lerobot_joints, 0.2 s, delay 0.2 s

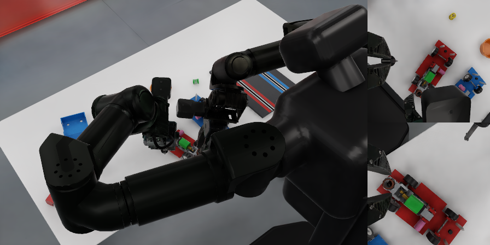R joints -59 -18 81 -97 -106 65 -55, 334 68 40, 18 22 -96, 82 -57 2, 33. L joints -102 73 -109 -133 116 55 36, 335 199 161, 26 -21 -94, -64 -77 0, 7. Camera -280 566 1170, 51 -36 -78, -59 -81 -1
{"right_j1.pos": -59.0, "right_j2.pos": -17.8, "right_j3.pos": 80.7, "right_j4.pos": -96.6, "right_j5.pos": -106.4, "right_j6.pos": 64.7, "right_j7.pos": -54.9, "right_grip.pos": 34, "left_j1.pos": -102.2, "left_j2.pos": 73.5, "left_j3.pos": -109.2, "left_j4.pos": -133.0, "left_j5.pos": 116.0, "left_j6.pos": 54.6, "left_j7.pos": 35.6, "left_grip.pos": 7}

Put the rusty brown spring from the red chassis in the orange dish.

{"right_j1.pos": -58.8, "right_j2.pos": -17.9, "right_j3.pos": 80.7, "right_j4.pos": -96.8, "right_j5.pos": -105.8, "right_j6.pos": 64.5, "right_j7.pos": -54.5, "right_grip.pos": 11, "left_j1.pos": -102.2, "left_j2.pos": 73.5, "left_j3.pos": -109.2, "left_j4.pos": -133.0, "left_j5.pos": 116.0, "left_j6.pos": 54.6, "left_j7.pos": 35.6, "left_grip.pos": 0}
